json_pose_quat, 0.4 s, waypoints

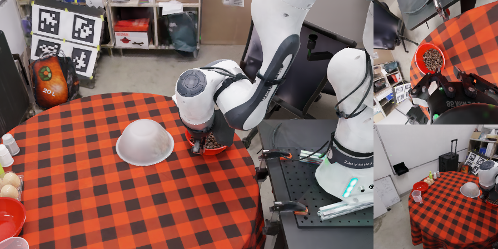R 399 -108 106, -12 -40 -91, 25 87 -42, 46. Camera 458 729 889, -1 -76 -65, -100 1 0
{"arm": {"position": [0.399, -0.108, 0.106], "rotation": [0.032, -0.136, -0.967, 0.212], "gripper": 0.046}}

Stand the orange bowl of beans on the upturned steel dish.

{"arm": {"position": [0.394, -0.122, 0.071], "rotation": [0.032, -0.137, -0.967, 0.213]}}
